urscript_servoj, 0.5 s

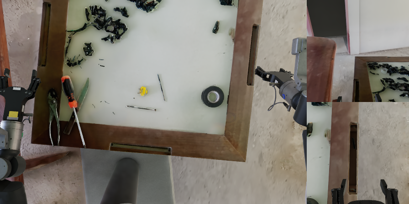R joints -5 78 -9 -83 87 49 -9, 424 -548 95, 42 -7 -91, -18 -98 -1, 69. L joints 21 9 0 -120 -7 23 -6, 472 216 188, 96 -14 -25, -14 -99 0, 70. Camera 379 -132 965, -3 -3 -100, -9 -100 3
servoj([-0.0857, 1.3580, -0.1514, -1.4517, 1.5213, 0.8600, -0.1558]) # right
rq_move(5) # right
servoj([0.3636, 0.1584, -0.0040, -2.0998, -0.1239, 0.4027, -0.1001]) # left
rq_move(0) # left

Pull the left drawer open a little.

servoj([-0.0950, 1.3658, -0.1435, -1.4534, 1.5250, 0.8581, -0.1601]) # right
rq_move(0) # right
